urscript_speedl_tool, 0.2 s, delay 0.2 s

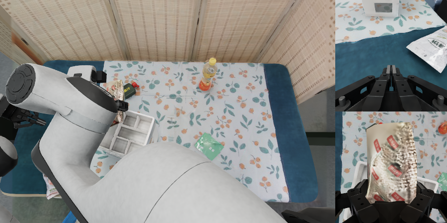R -192 561 255, 15 94 29, 99 -15 -5, 76. L -578 770 284, 68 71 -21, -28 -1 -96, 2. Camera 869, -1 92 40, 100 1 0

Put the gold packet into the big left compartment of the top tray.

speedl(in_tool([-0.037, -0.020, 0.014, -0.04, 0.06, 0.19]), a=5) # right
rq_move(146) # right
speedl(in_tool([0.000, 0.000, 0.000, 0.00, 0.00, 0.00]), a=5) # left
rq_move(255) # left
